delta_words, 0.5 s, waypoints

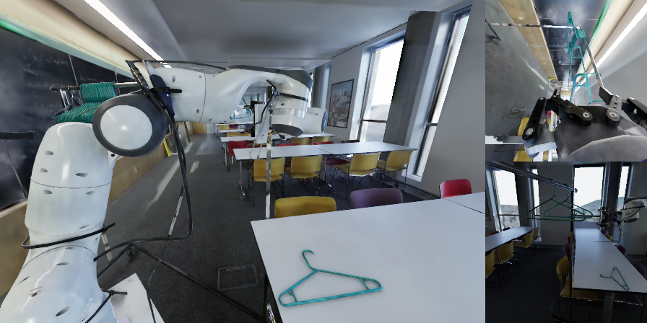R 6 35 776, -72 -1 70, -1 -100 -1, 88. Camera 683, -1 28 96, 100 3 0

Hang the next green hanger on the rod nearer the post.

R left 1 down 1 near 2
